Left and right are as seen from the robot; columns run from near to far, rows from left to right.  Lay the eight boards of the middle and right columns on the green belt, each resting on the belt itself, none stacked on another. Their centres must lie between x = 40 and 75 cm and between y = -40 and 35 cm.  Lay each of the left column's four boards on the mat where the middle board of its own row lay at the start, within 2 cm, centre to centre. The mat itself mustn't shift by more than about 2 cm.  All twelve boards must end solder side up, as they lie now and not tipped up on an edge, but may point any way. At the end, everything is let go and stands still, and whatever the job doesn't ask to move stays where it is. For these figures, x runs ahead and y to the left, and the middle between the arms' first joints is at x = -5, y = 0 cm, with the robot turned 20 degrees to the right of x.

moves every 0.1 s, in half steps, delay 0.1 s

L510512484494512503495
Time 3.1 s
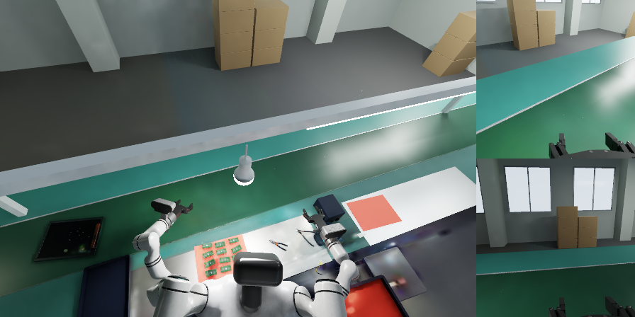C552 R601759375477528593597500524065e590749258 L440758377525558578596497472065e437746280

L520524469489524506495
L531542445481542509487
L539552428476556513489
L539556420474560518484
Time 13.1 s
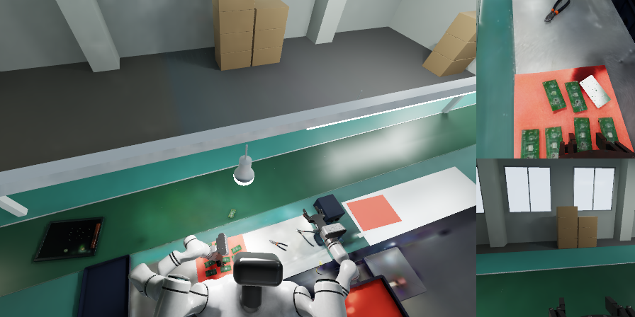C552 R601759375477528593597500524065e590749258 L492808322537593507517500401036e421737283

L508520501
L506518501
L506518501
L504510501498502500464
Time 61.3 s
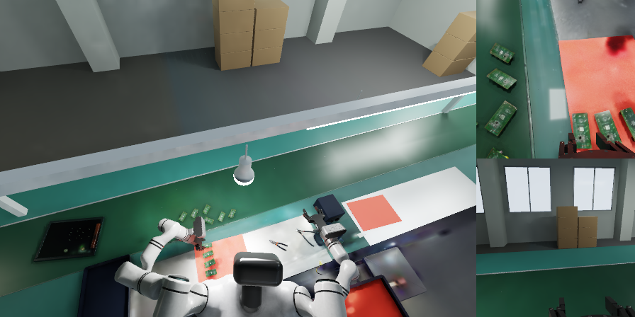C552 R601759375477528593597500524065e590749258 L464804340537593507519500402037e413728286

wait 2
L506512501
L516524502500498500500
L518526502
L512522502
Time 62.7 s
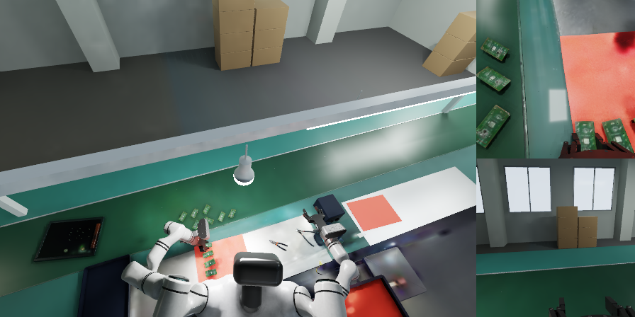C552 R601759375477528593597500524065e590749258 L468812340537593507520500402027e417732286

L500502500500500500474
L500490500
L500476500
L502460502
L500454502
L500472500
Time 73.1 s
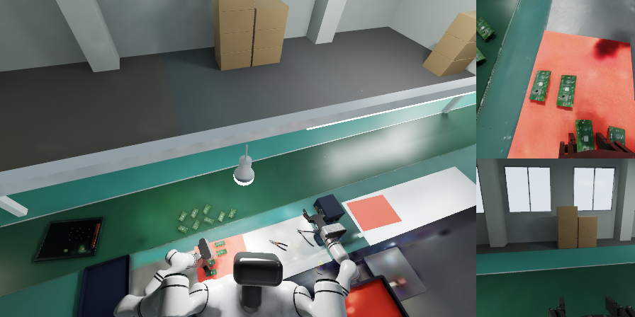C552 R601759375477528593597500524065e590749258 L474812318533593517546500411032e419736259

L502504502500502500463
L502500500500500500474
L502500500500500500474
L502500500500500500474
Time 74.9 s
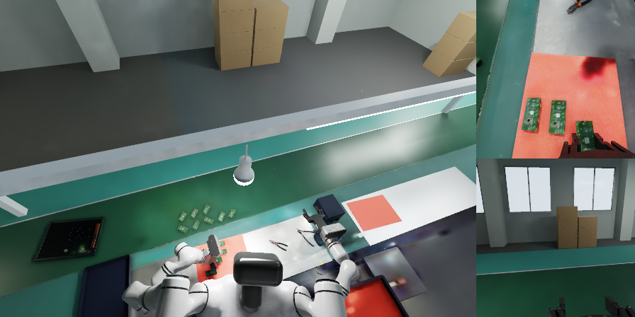C552 R601759375477528593597500524065e590749258 L489806320535593511532500405027e422739271

L538536509502508498490
L502534502
L504520499
L502510502500500500514
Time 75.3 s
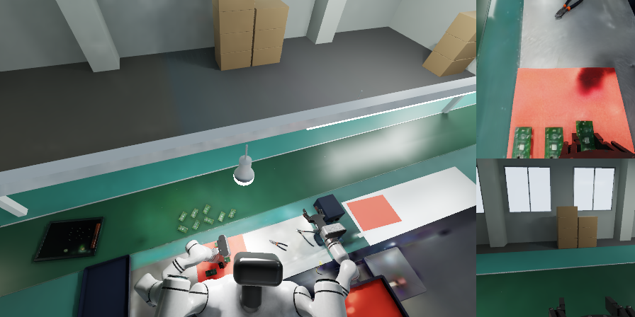C552 R601759375477528593597500524065e590749258 L494812322536593511528500404027e427742276

L500504500500500500511
L500500500500500500509
hold
hold
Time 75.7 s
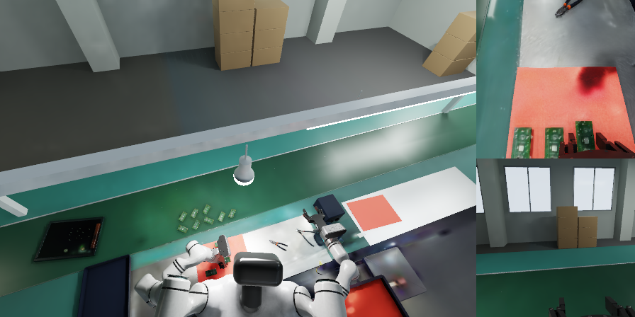C552 R601759375477528593597500524065e590749258 L494811321536593510528500404036e427742276

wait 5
L500480500
L500458500
L480458485
L455468464
L419488439
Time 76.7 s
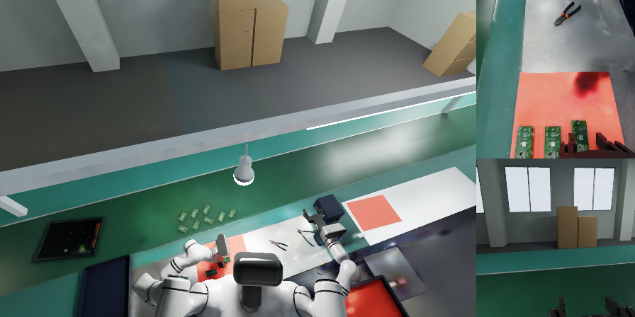C552 R601759375477528593597500524065e590749258 L490804318537592511528500404036e423739272

L403498427
L414504435
L439504452
L473502478
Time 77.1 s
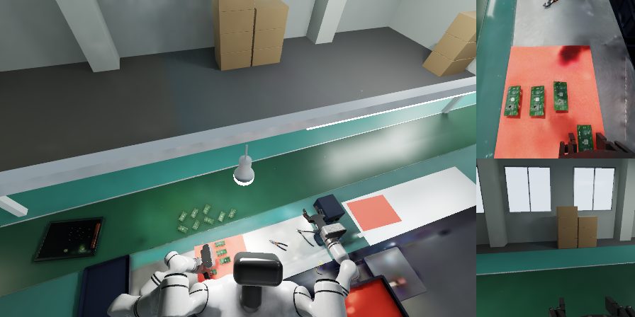C552 R601759375477528593597500524065e590749258 L474804306536593511528500404036e414730257

L491502491
hold
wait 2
L504510501
L508522503500504500500
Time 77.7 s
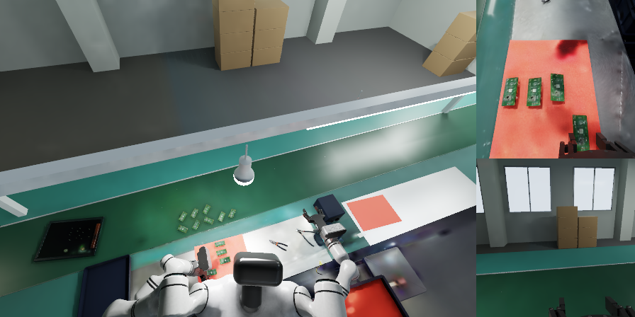C552 R601759375477528593597500524065e590749258 L474805306536593510527500404036e414729254

L508526503
L509522505
L509520505
L509518505
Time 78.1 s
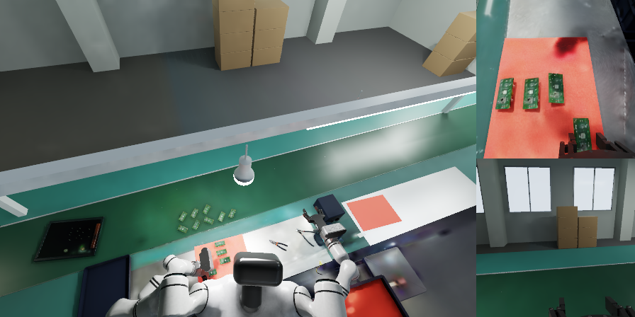C552 R601759375477528593597500524065e590749258 L476810306536593510527500404036e416731255

L508518503
L506518503
L503510504500500500463
L500504502500500500463
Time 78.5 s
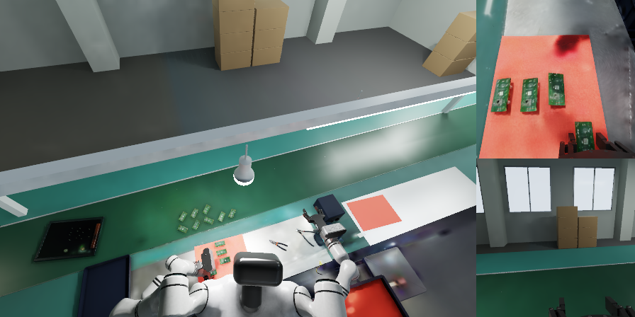C552 R601759375477528593597500524065e590749258 L477812306536593510527500404027e417733255

L500500502500500500474
L500500500500500500474
L500500500500500500474
L500490500
L500478500
L498462500
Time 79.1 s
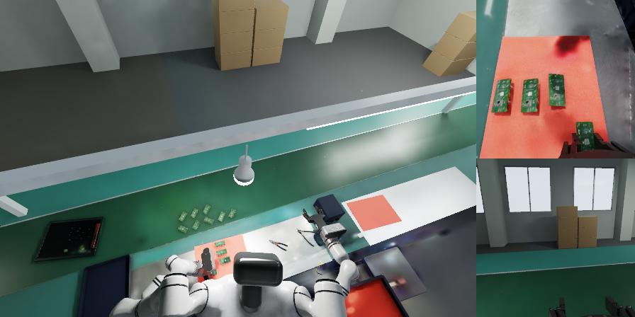C552 R601759375477528593597500524065e590749258 L477809307537593510527500404027e416732256

L498456500
L498474500
L498492500
hold
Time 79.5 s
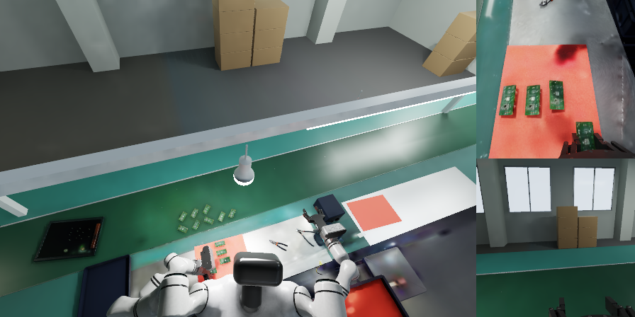C552 R601759375477528593597500524065e590749258 L477805307537593510527500404027e415732258

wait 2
L523498505
L548498510
L589504518502500500490
L610512525
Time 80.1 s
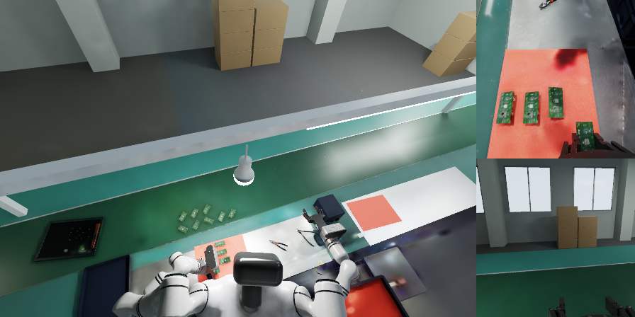C552 R601759375477528593597500524065e590749258 L485805308535593510528500404027e420736262

L581524519
L536536511
L504534501
L502520500
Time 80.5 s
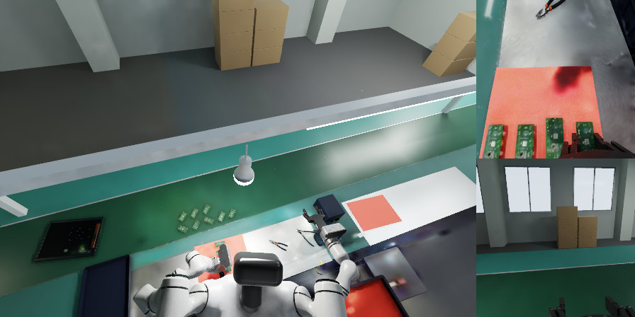C552 R601759375477528593597500524065e590749258 L495811310536593510527500404027e428743266

L502508500500498500514
L500504500500498500511
L500502500500500500509
L500500500
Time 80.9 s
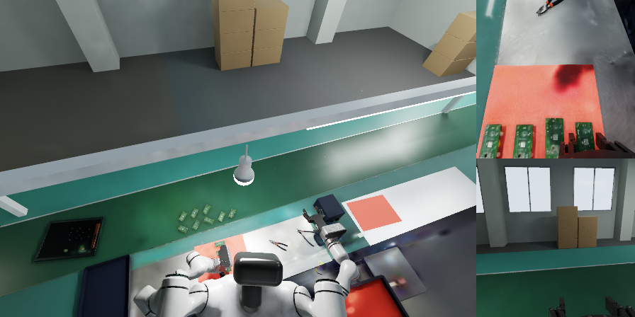C552 R601759375477528593597500524065e590749258 L496812311536593511528501404036e429743266

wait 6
L500480500
L500460500
L478450515500492500500
L449454527498484500500
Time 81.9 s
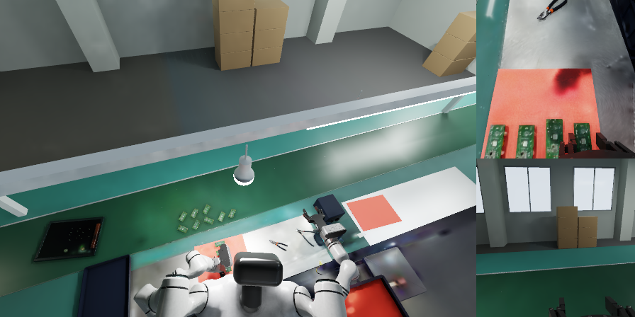C552 R601759375477528593597500524065e590749258 L493804312535593512532500405036e426742268

L415458544498472502500
L398456552499462504500
L391458555499460504500
L394460553499462504500
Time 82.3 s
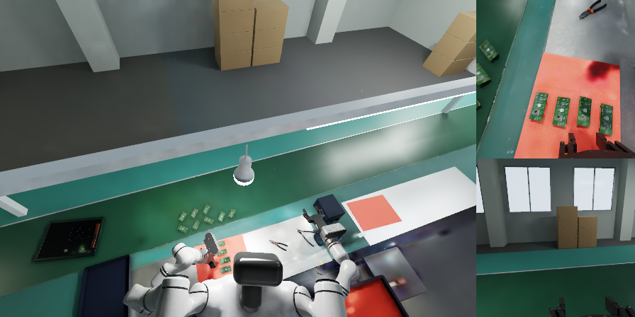C552 R601759375477528593597500524065e590749258 L473795324530593520556500417036e420737268

L415470540498470502500
L439478529498480502500
L471490512498490502500
L490498503
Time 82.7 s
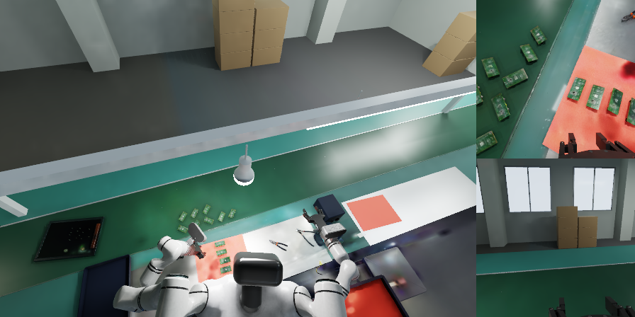C552 R601759375477528593597500524065e590749258 L462792329526594522566500425036e416734269

hold
hold
hold
hold
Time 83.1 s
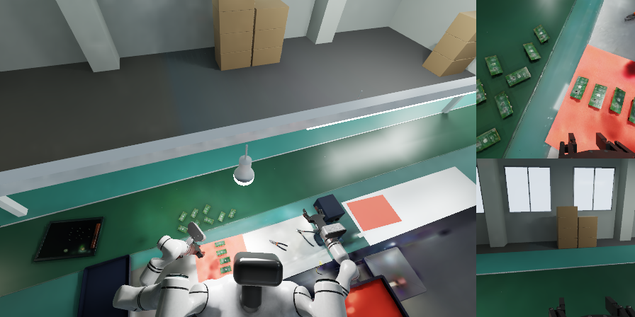C552 R601759375477528593597500524065e590749258 L462792329525594522566500425036e416734269

hold
hold
hold
hold
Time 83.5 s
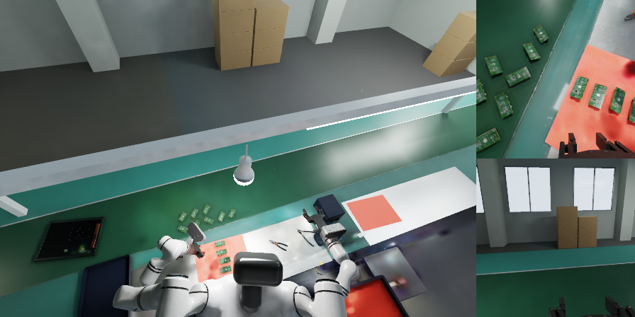C552 R601759375477528593597500524065e590749258 L462792329525594522566500425036e416734269

hold
hold
hold
hold
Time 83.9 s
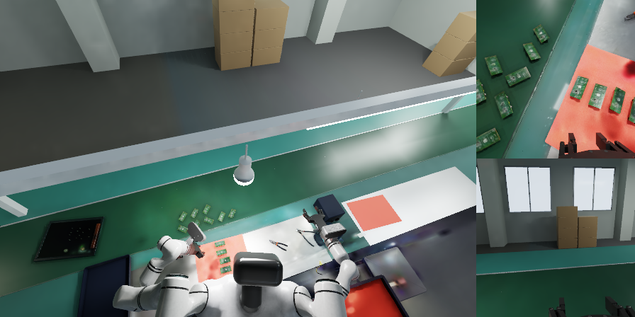C552 R601759375477528593597500524065e590749258 L462792329525594522566500425036e416734269

done
